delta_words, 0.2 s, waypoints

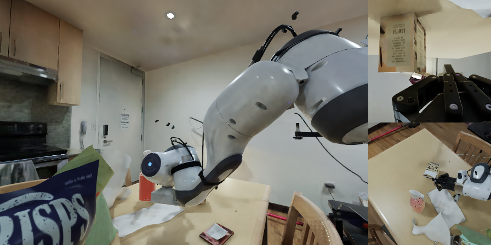R -20 256 732, 22 45 87, -97 0 25, 0. Camera 364, 0 -4 100, 100 -1 0

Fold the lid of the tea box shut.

R right 21 up 31 near 5 tipnear 1 ccw 1
